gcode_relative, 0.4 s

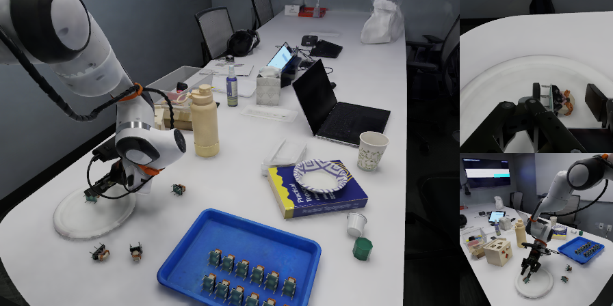R 506 291 43, -26 82 -51, 96 19 -19, 52. Camera 20 -385 641, 76 34 -56, 38 -92 -4

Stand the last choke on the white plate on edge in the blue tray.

G91 G1 X-6.3 Y0.8 Z-2.4 A0.1 B1.0 C0.1 S51.7
